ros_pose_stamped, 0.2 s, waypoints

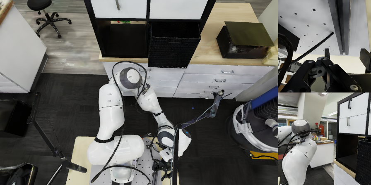R -120 -219 -11, -64 42 -64, -41 -89 -18, 58. Camera -78 -105 1047, 45 0 -89, 1 -100 0
pose: {position: {x: -0.1198, y: -0.2189, z: -0.0108}, orientation: {x: -0.893, y: 0.157, z: 0.387, w: 0.170}}
gripper: {position: 0.0576}

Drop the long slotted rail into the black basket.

pose: {position: {x: -0.1212, y: -0.2178, z: -0.0112}, orientation: {x: -0.893, y: 0.155, z: 0.388, w: 0.169}}
gripper: {position: 0.0568}
